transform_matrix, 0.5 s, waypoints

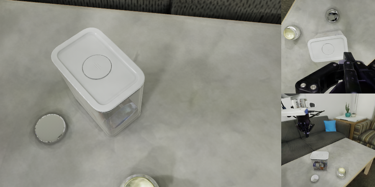R 533 77 381, 1 -6 -100, -46 89 -6, 1. Camera 681 -205 579, 2 45 -89, 100 -5 -1
matrix: -0.888 -0.459 0.011 0.533 -0.459 0.886 -0.060 0.077 0.018 -0.058 -0.998 0.381; gripper: 0.001

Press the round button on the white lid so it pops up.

matrix: -0.788 -0.616 0.000 0.612 -0.616 0.788 0.001 0.069 0.000 0.001 -1.000 0.226; gripper: 0.002
